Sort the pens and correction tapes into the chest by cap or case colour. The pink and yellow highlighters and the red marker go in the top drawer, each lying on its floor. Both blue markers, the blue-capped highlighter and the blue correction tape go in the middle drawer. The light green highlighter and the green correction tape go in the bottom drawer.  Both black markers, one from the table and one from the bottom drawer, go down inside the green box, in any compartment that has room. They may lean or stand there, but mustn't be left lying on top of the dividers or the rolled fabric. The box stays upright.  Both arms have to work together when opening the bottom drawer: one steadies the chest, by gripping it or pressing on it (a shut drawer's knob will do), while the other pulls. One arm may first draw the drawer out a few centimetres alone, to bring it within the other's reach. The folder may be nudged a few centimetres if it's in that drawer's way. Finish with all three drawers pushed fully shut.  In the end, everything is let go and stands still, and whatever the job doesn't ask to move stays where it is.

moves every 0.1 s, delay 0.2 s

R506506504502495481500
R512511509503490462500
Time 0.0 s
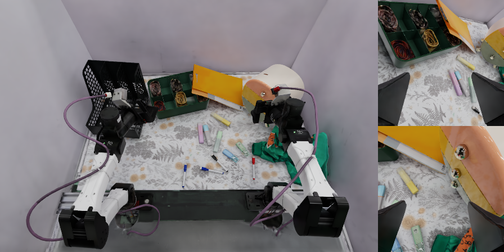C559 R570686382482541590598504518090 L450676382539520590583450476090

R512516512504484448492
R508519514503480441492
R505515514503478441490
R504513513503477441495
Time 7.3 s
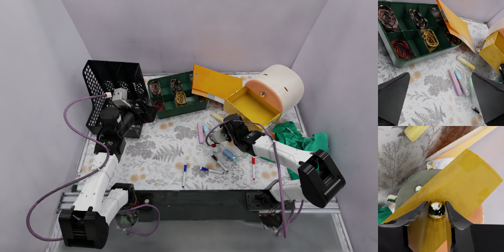C559 R546707381497561579455428554025 L450676382539520590583450476090

R502499501
R502499501
R502500501
R502499501
R502499501
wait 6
R501500501500501500522
R501500501500501500522
R500500500500501500519
R497504498498498501500
R496505498497498501500
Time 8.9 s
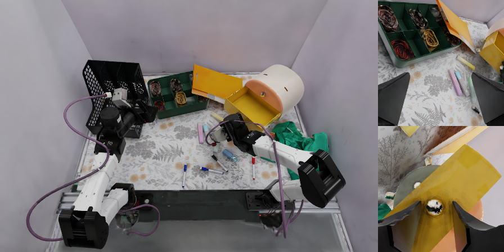C559 R548705382500558581456427553046 L450676382539520590583450476090

R496505498497498502500
R496505498497498501500
R494505479495503503500
R491505459492509505500
R478507452490517518500
R471506456489525529500
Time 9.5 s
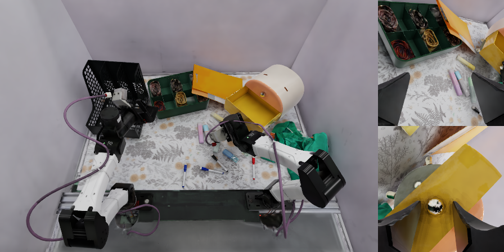C559 R546707378500561579457428555046 L450676382539520590583450476090

R470509467489534537500
R469516471487538539500
R469522469486541537496
R467522466485542536500
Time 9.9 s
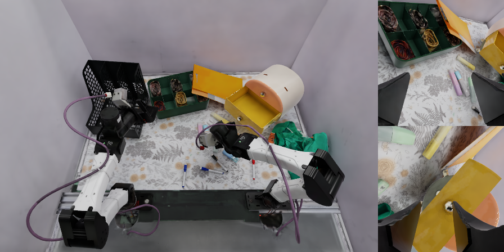C559 R533708368496567574490426567046 L450676382539520590583450476090

R464519464486543535495
R464518463487544533500
R463518461487545531500
R463518459487545530500
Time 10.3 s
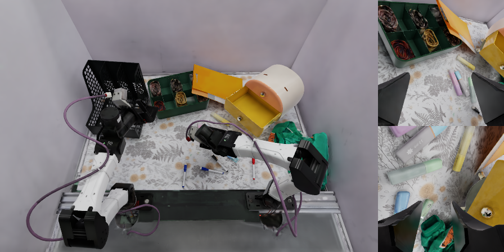C559 R521713360497574567538439570041 L450676382539520590583450476090

R463517458488546529500
R464516457488547527500
R463516457489548526500
R464515457490549524500
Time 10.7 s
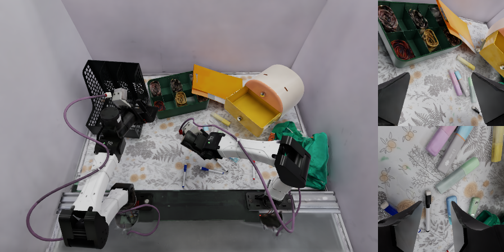C559 R508717350500580560576461552041 L450676382539520590583450476090

R465515457491549523495
R466514458492549522495
R466516462494544520500
R466518465495539518500
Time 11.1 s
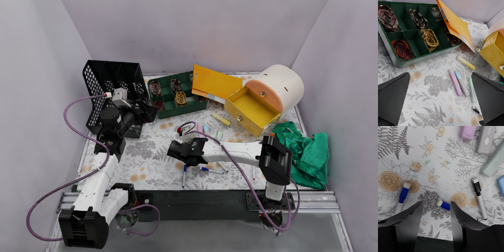C559 R494721339503584554597486518037 L450676382539520590583450476090

R480523475496525509500
R493526483497513502500
R503519492498506498500
R505512496499503497500
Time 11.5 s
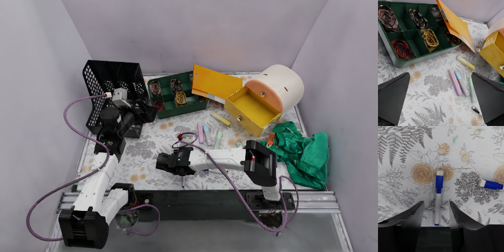C559 R484727331504586550600500491037 L450676382539520590583450476090

R506509496499502497500
R508509495499502496500
R508509495499501496500
R508509495499501496500
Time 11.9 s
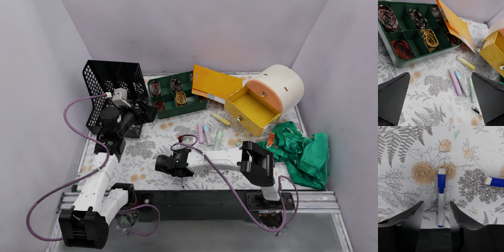C559 R484727331504586550599502489037 L450676382539520590583450476090

R508508496499501496500
R507506497499501496500
R506503498499500497500
R505501499
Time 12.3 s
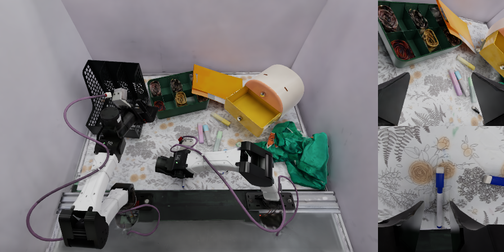C559 R484729330506587550599500488037 L450676382539520590583450476090

R503499499
R502499499
hold
hold
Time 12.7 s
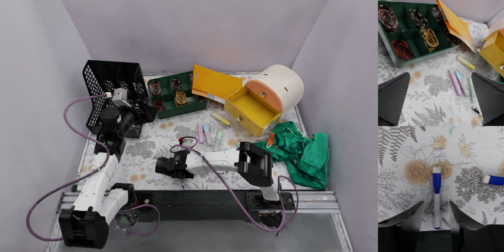C559 R485730330507587549599498488037 L450676382539520590583450476090

hold
R499498500
hold
R499498500
hold
hold
R499498501
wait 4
R495507500500500502500
R492516500501500503500
R495520499500500502500
R499522498500500499500
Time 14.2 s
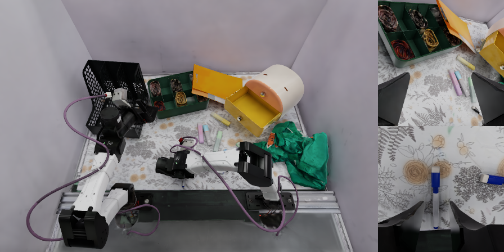C559 R485730330507587549599499488037 L450676382539520590583450476090

R500519499
R499515500
R499512500
R499510500
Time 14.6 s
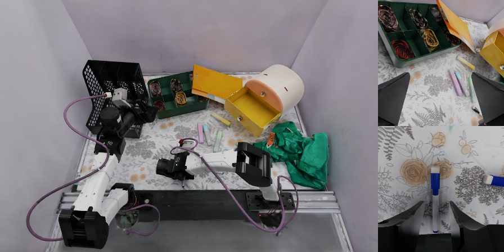C559 R485734329507587549599498489037 L450676382539520590583450476090

R499510500
R499510500
R500509500
R500506500
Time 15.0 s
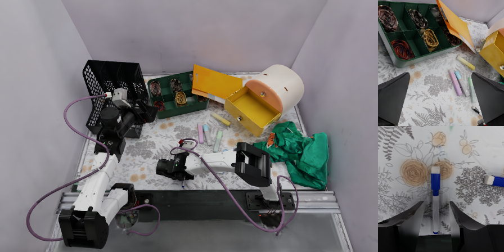C559 R485734329507587549599498489037 L450676382539520590583450476090

R500502500
hold
hold
hold
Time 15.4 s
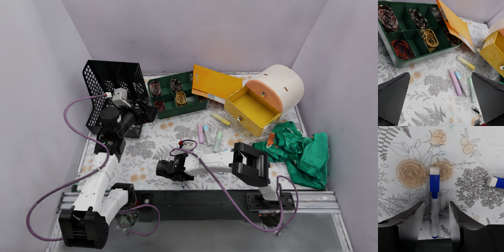C559 R485736329508587549599497489037 L450676382539520590583450476090

hold
R500499500500501500464
R500499500500501500464
R500499500500501500477
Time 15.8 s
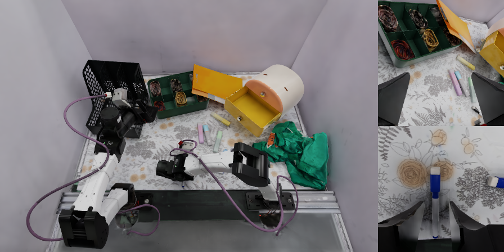C559 R485736329508587549599498489024 L450676382539520590583450476090

R500499500500500500493
R500499500500500500493
R500499500500500500493
R511484498497497495493
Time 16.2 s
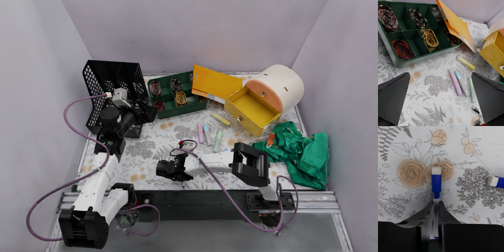C559 R485736329508587549599498488008 L450676382539520590583450476090

R521468495493494489493
R529453504486487487493
R532440514480481488493
R541436531475476493493
R550437541472473495493
R554441544474469501493
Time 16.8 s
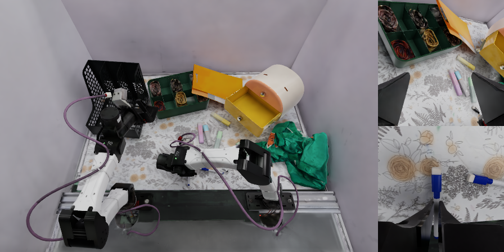C559 R492725333514592537599485499008 L450676382539520590583450476090

R552444543477466505493
R550445542483464512493
R547443543488463517493
R547442545496462521493
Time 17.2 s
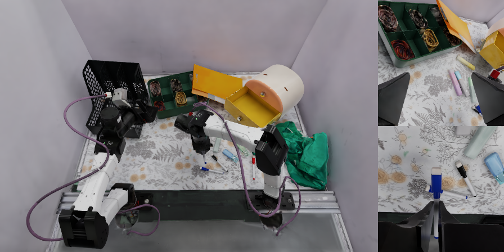C559 R510712350508598517597488521008 L450676382539520590583450476090

R545440548502462524493
R545440549511461525493
R544439550518460526493
R548447550524461523493
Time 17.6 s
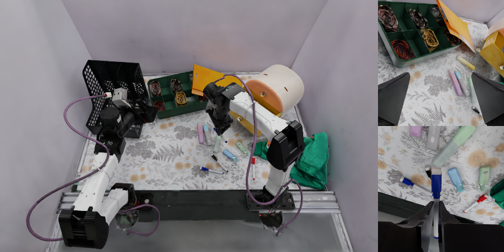C559 R527698367488598512590506543008 L450676382539520590583450476090

R551452551527461520493
R551470551527467515493
R550484553526471511493
R535503544521479507493
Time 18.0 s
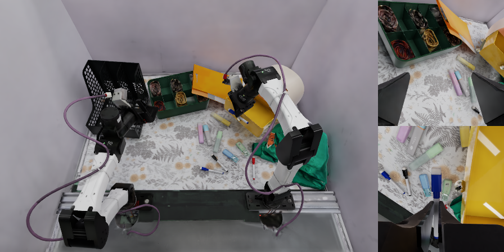C559 R548687381467592523575510565008 L450676382539520590583450476090

R521516540517486505493
R504526530513490505493
R495531522510494505493
R492532519509495505493
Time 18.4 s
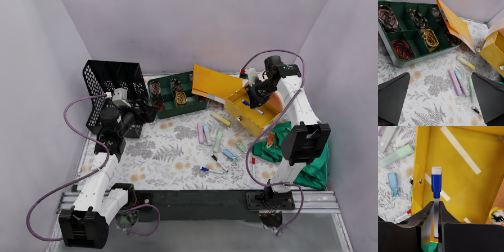C559 R560692390463588529567504574008 L450676382539520590583450476090

R490530517509496505493
R490526511507496505493
R490525504504496505493
R490513504504496505493
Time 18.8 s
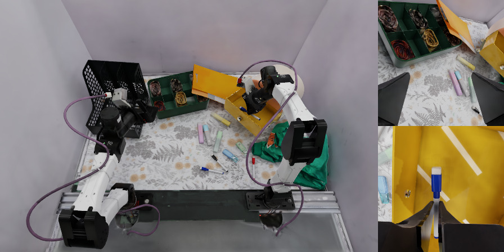C559 R560706390463589527567506574008 L450676382539520590583450476090

R490503507505497505493
R491495510506497505493
R492495509506497504493
R492495507505497504493
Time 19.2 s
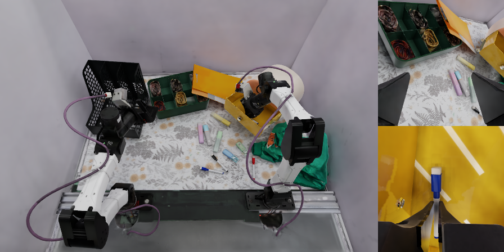C559 R559710389462589526566507575008 L450676382539520590583450476090

R493495507505497504493
R493495505504497504493
R495496504503498503493
R497496502502498502493
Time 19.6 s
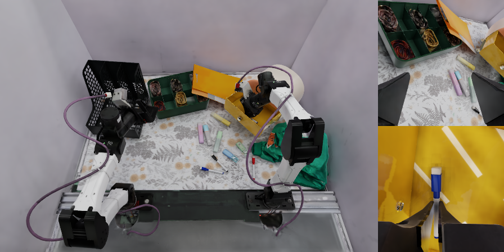C559 R558710391460588528566506575008 L450676382539520590583450476090

R498497501
R500498500
R500498499
R501498499
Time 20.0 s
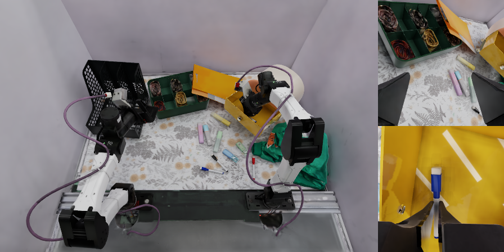C559 R557710391458586528564506576008 L450676382539520590583450476090

R501498499
hold
hold
hold
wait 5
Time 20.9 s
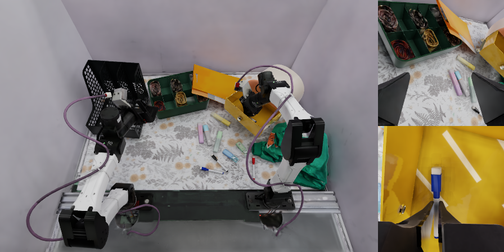C559 R557709391458586529564506577008 L450676382539520590583450476090

hold
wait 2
R501501500500500500514
R501501500500500500511
R501501500500500500510
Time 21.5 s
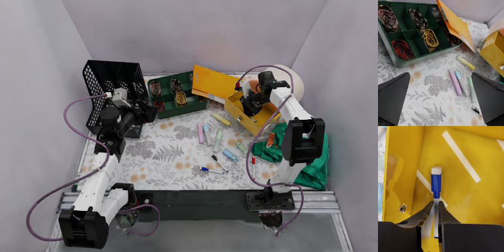C559 R557709391458586529564506577009 L450676382539520590583450476090

hold
hold
hold
R503486488495500500500
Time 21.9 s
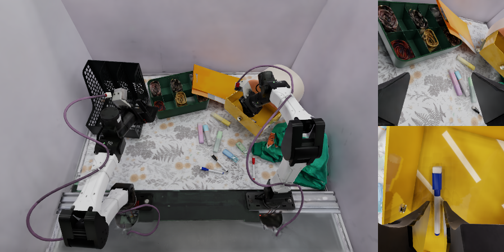C559 R557709391458586529564506577019 L450676382539520590583450476090

R505471477490500499500
R506453480492500499500
R506438489497500499500
R501444492501500498500
R495455491502499497500
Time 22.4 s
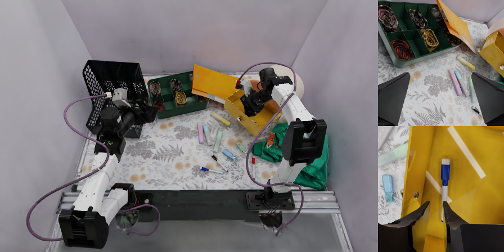C559 R558698388458587525563509577019 L450676382539520590583450476090

R481474481502497496500
R470485476503495494500
R460497468503493494500
R459507464502494495500
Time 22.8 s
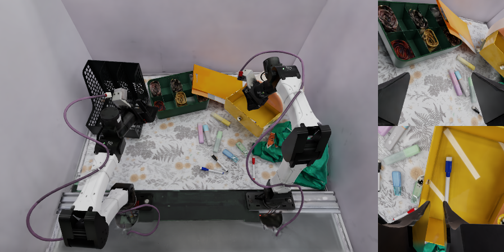C559 R554687385459587527560504580019 L450676382539520590583450476090

R463519468502497495506
R465525474502498496506
R461533475504498498507
R456538474506498499500
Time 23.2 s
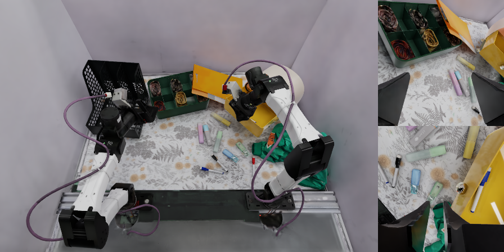C559 R541691370461590521550501587024 L450676382539520590583450476090

R450543468507496502505
R444543466509495505500
R443543462510494509506
R442543459511493512500
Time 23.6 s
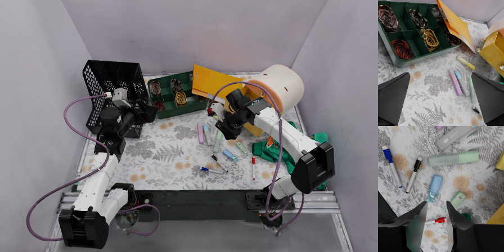C559 R528705354461591517539500592030 L450676382539520590583450476090

R451541461509493512505
R457538464508493512500
R476535478504497507500
R491534486501499502500
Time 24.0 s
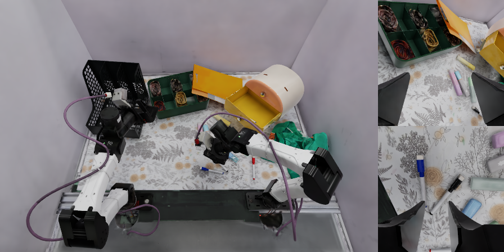C559 R516722335454588513524499597035 L450676382539520590583450476090

R496520499
R494511505501503501500
R493505508502504501500
R493504507501504501500
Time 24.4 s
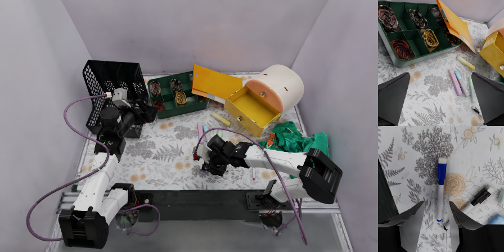C559 R516730330453588511521499598035 L450676382539520590583450476090

R495504507501504500500
R495504506501504500500
R496504505501503500500
R497502504
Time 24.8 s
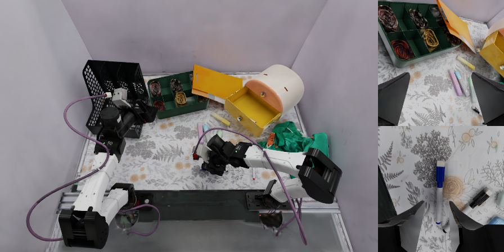C559 R515730330453587512522499598035 L450676382539520590583450476090

R498500502
hold
hold
hold
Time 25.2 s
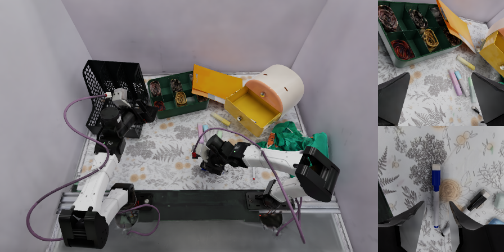C559 R514730332452587514524498597035 L450676382539520590583450476090

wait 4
R497507501501500501500
R493513503502500502500
R496517501501500501500
R500517500499500499500
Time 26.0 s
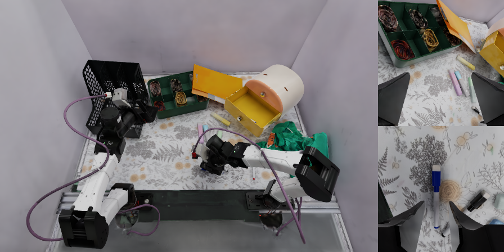C559 R514732331452587514524498597035 L450676382539520590583450476090

R500508501
R499503502
R498500502
R499500502
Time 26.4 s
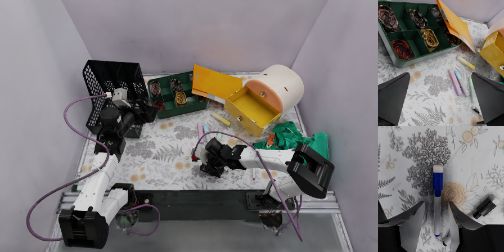C559 R514736331454588513523498597035 L450676382539520590583450476090

R499500502
hold
hold
hold
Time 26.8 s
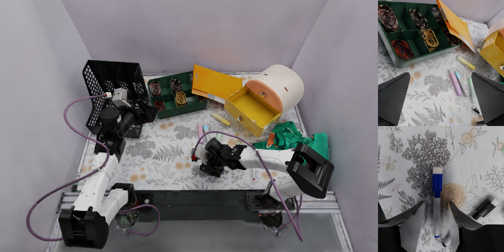C559 R514736331453587513523498597035 L450676382539520590583450476090

hold
R500500501500501500465
R500500501500501500465
R500500500500501500477
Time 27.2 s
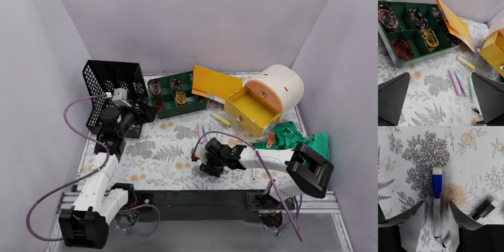C559 R513736331453587513523498597024 L450676382539520590583450476090

R500500500500500500493
R500499500500500500493
R500499500500500501493
R513486495497500495493
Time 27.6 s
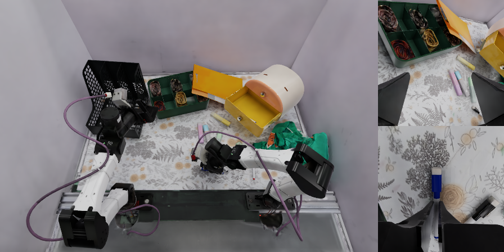C559 R513736331453587513524498597008 L450676382539520590583450476090

R525472490494501489493
R532454504494505487493
R533439521497510489493
R536434541499516491493
R542436547500518491493
R545438550500518493493
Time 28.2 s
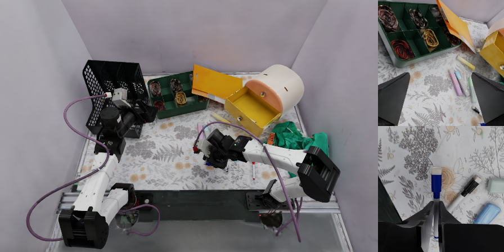C559 R519721338460591515535499594008 L450676382539520590583450476090

R545439551501518495493
R545442550502516497493
R544443551504515499493
R545445553507510500493
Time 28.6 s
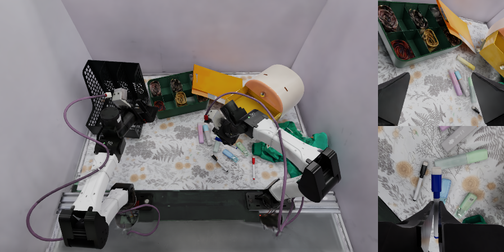C559 R531701358466590529557495582008 L450676382539520590583450476090

R545447556510506501493
R545464557510498499493
R542479557509492497493
R534502550506489496493
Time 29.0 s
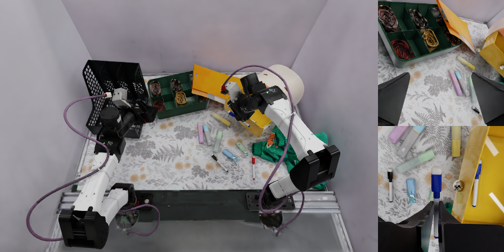C559 R546685378472585544570487570008 L450676382539520590583450476090

R527516545505489496493
R515524533505490498493
R506524527507493500493
R499529518506494502493
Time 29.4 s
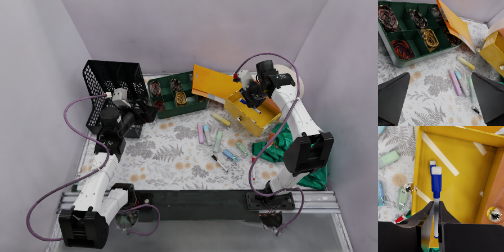C559 R558690393475586544568483572008 L450676382539520590583450476090

R497534513504495502493
R497535507501496502493
R498535501498496501493
R497522500499496501493
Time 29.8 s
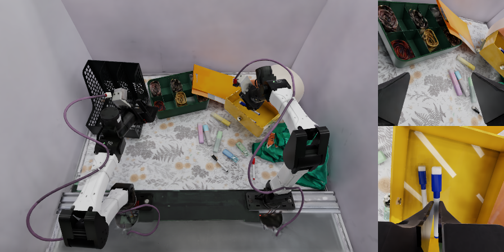C559 R559702395474586544566483573008 L450676382539520590583450476090

R497510501500496501493
R497500503502496502493
R497497503502496502493
R497498502502497502493
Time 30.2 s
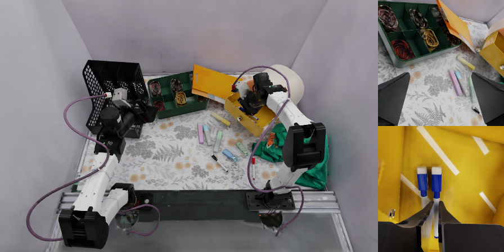C559 R560708394474587542566484573008 L450676382539520590583450476090

R497498501501497502493
R497498501501497501493
R498499500
hold
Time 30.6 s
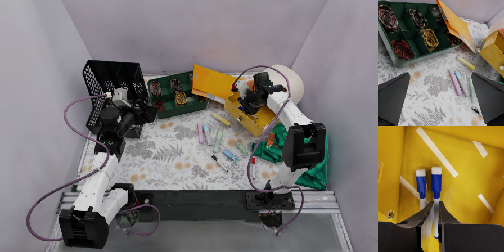C559 R559708395473586543565484574008 L450676382539520590583450476090

hold
hold
hold
hold
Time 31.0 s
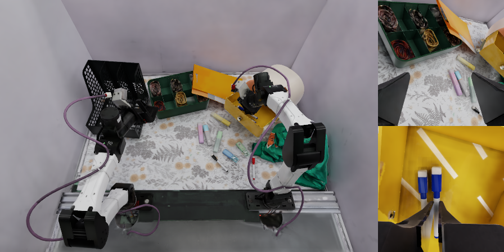C559 R559708395472586542564484575008 L450676382539520590583450476090

R500499500500500500514
R500499500500500500511
R501499500500500500510
hold
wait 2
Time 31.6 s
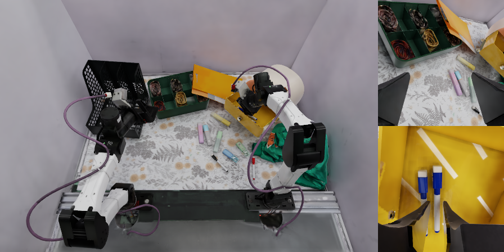C559 R559708395472586542564484575019 L450676382539520590583450476090

R501485486495501500500
R502471473490501499500
R499450474492502500500
R495434479497502501500
